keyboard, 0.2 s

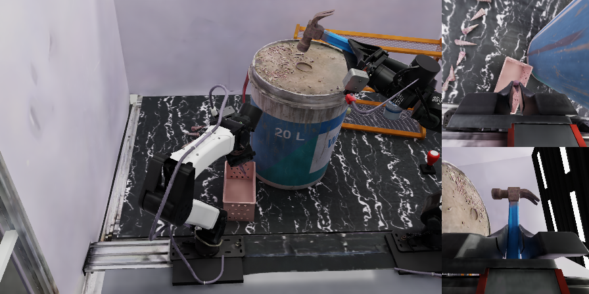R 306 515 973, -75 -29 59, 26 -95 -14, 25. L 49 863 955, -4 74 67, 93 -22 30, 14. Camera 997, 0 65 76, 100 0 0

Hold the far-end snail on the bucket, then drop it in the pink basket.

R> f2 x25 L> d1 f20 s1 x14
